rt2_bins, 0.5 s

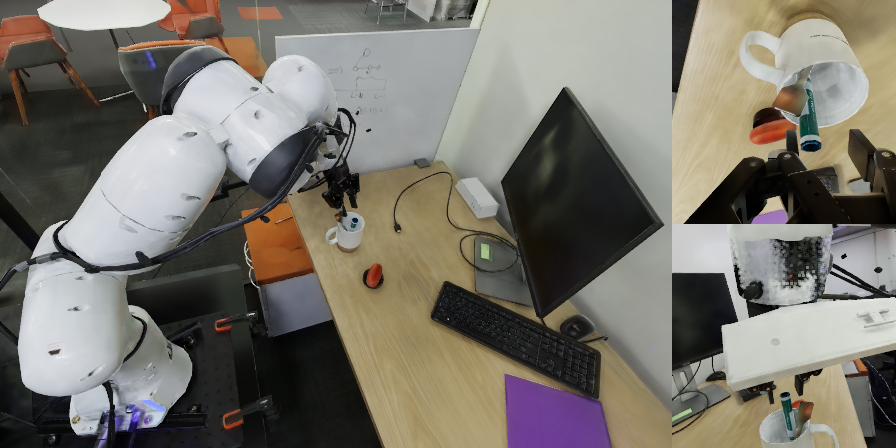R 546 334 175, 26 -37 -89, 87 50 5, 44. Camera 230 -324 892, 27 62 -74, 95 -31 8

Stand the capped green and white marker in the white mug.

0 123 136 175 128 127 127 128
